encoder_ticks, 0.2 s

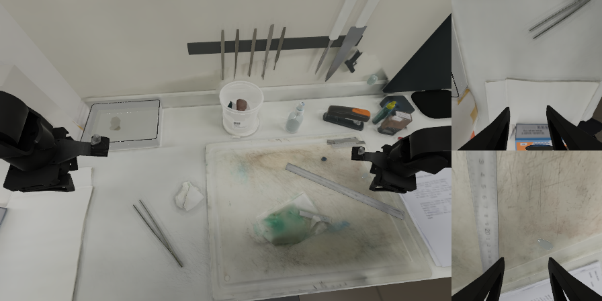R joints -53 70 91 -98 -49 27 52, 414 -381 42, 2 -2 -100, 92 -38 2, 49. L joints 88 -74 -112 121 65 -26 -72, 377 325 177, -2 8 -100, -98 -21 0, 43. Torso joints 45. Base. Camera 219 27 543, 51 -2 -86, -2 -100 1
1445,2842,3082,938,1490,2354,2642,49,3044,1207,769,3427,2790,1750,1232,43,45,0,0,2048

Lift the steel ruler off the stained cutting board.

1494,2870,3069,886,1483,2298,2649,50,3044,1207,769,3427,2790,1750,1232,44,45,0,0,2048
